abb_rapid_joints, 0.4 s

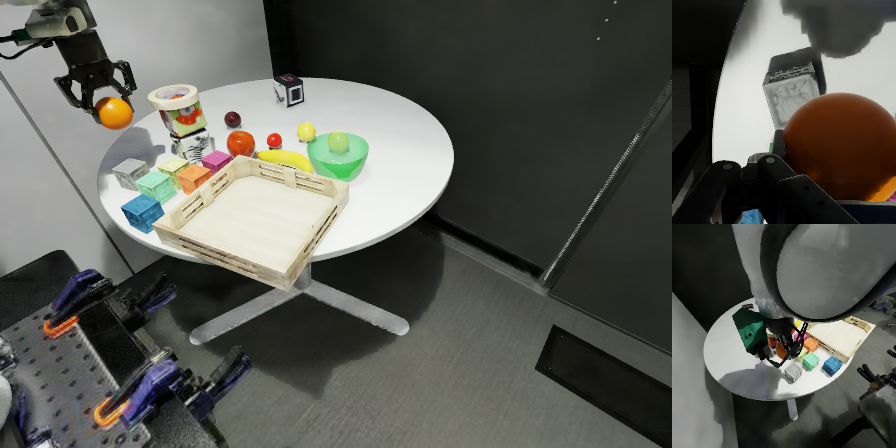R joints 40 23 5 -113 -4 135 135, 431 422 166, -1 -5 -100, 100 6 -1, 68. Camera 205 -412 490, 56 48 -68, 64 -77 -1
MoveAbsJ [40.2,23.4,5.2,-112.9,-3.6,134.5,135.0], vmax, fine, tool0;
g_MoveTo 67.6;

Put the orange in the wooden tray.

MoveAbsJ [35.9,12.6,5.5,-130.5,-0.1,143.3,128.4], vmax, fine, tool0;
g_MoveTo 27.7;
